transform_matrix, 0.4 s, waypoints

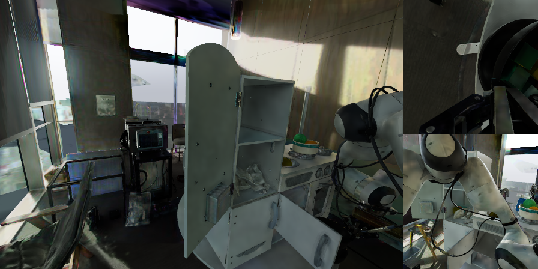R 293 -415 154, 16 8 -99, 91 39 17, 2. Camera 47 490 759, 87 -43 -23, -44 -90 3
matrix: -0.395 0.906 0.155 0.293 0.919 0.387 0.076 -0.415 0.008 0.172 -0.985 0.154; gripper: 0.002

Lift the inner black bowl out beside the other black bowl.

matrix: -0.682 0.721 0.125 0.302 0.732 0.671 0.119 -0.283 0.002 0.172 -0.985 0.138; gripper: 0.000
